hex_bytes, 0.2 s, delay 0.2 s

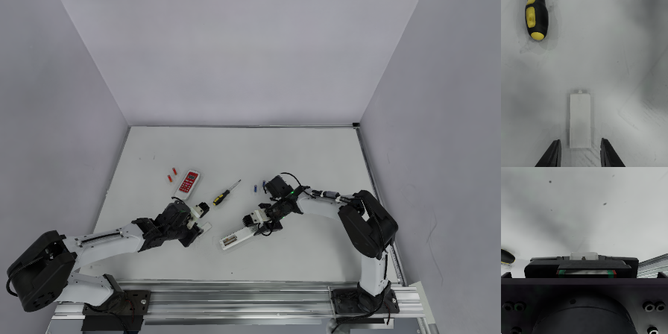R 18 915 351, -67 70 -25, 40 5 -92, 36. L -191 913 349, 40 84 37, 70 -1 -71, 34. Camera 964, 0 83 56, 100 0 0

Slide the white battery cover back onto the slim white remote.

8227FD81F8028027F5FFF80D80280380B809806A27
